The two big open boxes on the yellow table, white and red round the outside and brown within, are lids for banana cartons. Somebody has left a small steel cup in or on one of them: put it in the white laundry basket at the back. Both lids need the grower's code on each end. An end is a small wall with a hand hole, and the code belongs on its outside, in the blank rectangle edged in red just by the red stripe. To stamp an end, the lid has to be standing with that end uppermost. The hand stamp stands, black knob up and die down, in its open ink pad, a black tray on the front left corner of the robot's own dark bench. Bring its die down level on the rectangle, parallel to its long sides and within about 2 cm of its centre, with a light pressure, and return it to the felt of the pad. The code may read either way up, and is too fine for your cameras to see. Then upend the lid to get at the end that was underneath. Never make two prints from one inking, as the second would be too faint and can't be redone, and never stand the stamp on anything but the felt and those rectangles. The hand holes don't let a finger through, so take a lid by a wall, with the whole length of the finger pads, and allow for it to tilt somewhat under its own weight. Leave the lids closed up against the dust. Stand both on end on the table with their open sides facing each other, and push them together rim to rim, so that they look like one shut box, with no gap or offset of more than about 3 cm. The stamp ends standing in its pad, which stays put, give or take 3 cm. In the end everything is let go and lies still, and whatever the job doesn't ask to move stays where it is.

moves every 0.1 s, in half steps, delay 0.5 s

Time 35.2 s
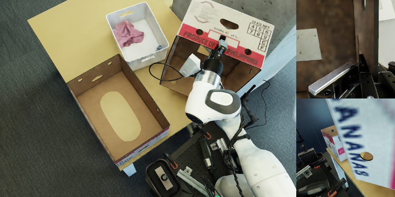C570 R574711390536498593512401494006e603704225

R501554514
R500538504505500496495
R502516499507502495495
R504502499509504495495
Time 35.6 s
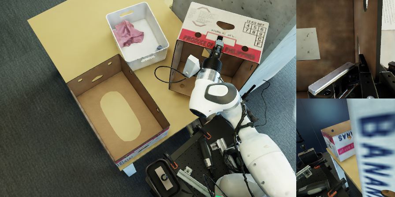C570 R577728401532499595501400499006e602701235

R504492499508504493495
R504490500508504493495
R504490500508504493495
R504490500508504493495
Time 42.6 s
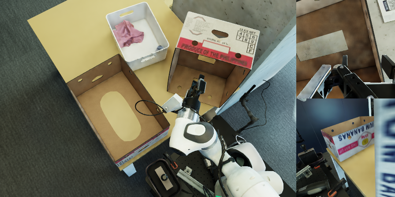C570 R558757366532513594534406502060e606707217

R445566442477538563500
R443568441472540560500
R439566438471542558500
R437566437469544557500
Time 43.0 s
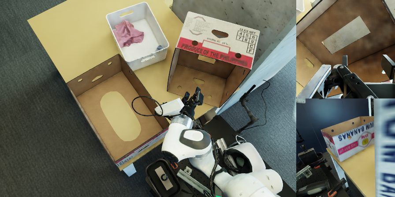C570 R553766355535533588566425502060e609708216

R432564434467546554500
R430564431466546552500
R427562428463548549500
R423562425462550547500e486476580
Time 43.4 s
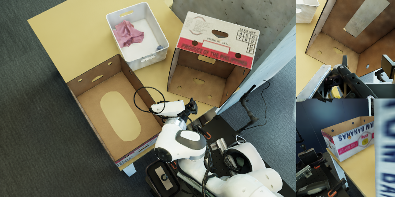C570 R545775346533554577588452496060e609706220

R420560422461552543500e481476585
R418560420458554542500
R414562422455556539500
R414564422454556535500
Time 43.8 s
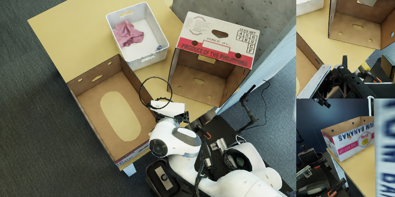C570 R534783337527574562596481481060e609704225

R409572421454558531500
R404578419453558529500
R407592427456554524500
R410602434460548520500
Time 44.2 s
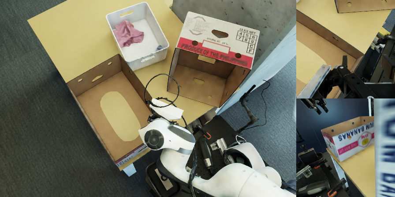C570 R522790327517589543591502459060e607702232

R428606447466536513500
R444604455473528508500
R461590466480518504500
R474576472483512500500
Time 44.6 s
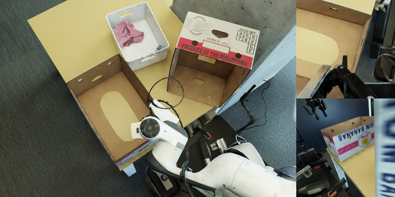C570 R509798316507598520574508433060e603700242

R486552475489506498500
R492534479492502497500
R497522482495500498500
R497516482
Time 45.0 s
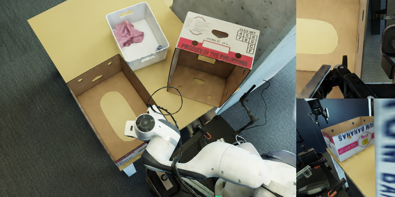C570 R499811311500600506559505420060e597700252

R500514483
R501516480496498495500
R502514482496500495500
R504512488
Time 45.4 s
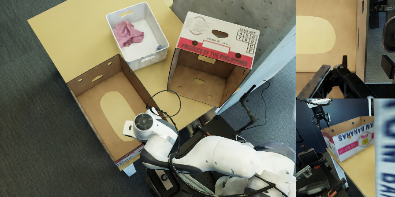C570 R497817309499600501556502417060e594701258

R505508496
R507504502
R506500504
R506496504
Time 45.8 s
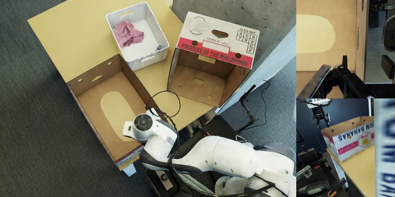C570 R496818308498600501556502417060e594701258

R503496503
R503496503
R501494504
R501496502
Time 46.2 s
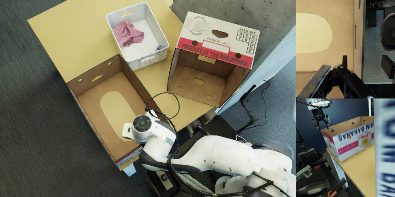C570 R496819307499600499556500417060e593701260

R501496502
hold
hold
hold
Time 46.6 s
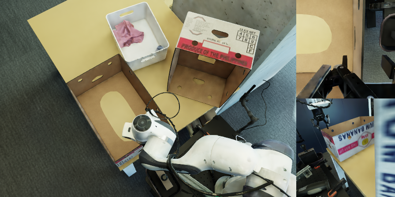C570 R497820307500600499556499417060e593701260

R500514500
R500526500
R500554500
R499580498
R496598500
R493606498
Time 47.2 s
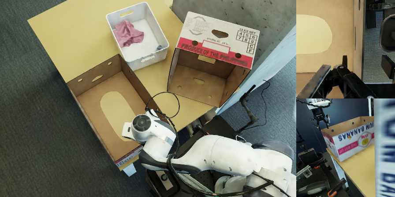C570 R497819307500600500556500417060e593701260

R490594497500500506500
R490578495500500506500
R490556495500500506500
R490542495500500506500
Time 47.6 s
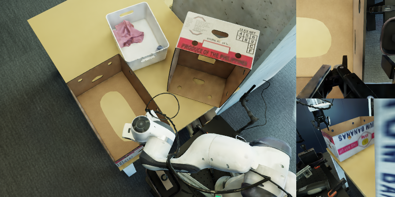C570 R498824308503600500556499417060e592702263

R490528497500500506500
R490518497500500506500
R490512497500500506500
R490510497500500506500
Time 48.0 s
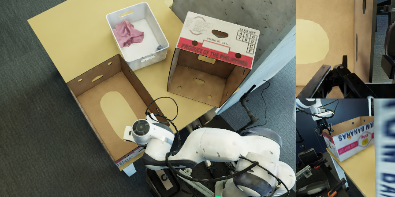C570 R498836308503600500556499417060e588704271

R490510497501500508460
R490510497501500508460
R497510497500500506460
R501508497499500503460
